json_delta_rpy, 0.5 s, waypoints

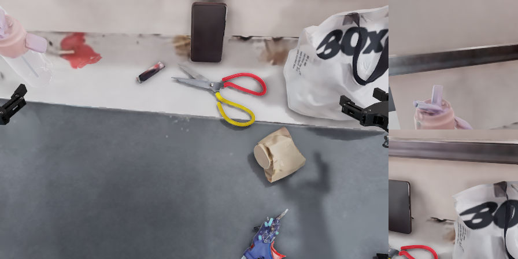R 426 -319 195, 79 22 -57, 26 -96 -2, 64. L 429 328 208, 94 -24 -25, -27 -96 -6, 64. Camera 148 1 707, 38 -2 -92, 1 -100 3

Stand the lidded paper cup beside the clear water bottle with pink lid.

{"right": {"position": {"x": -5.6, "y": 12.3, "z": -5.7}, "rotation": {"roll": -5.6, "pitch": 2.9, "yaw": 9.3}}, "left": {"position": {"x": -4.7, "y": -49.3, "z": -16.5}, "rotation": {"roll": -1.1, "pitch": -1.0, "yaw": -2.2}}}
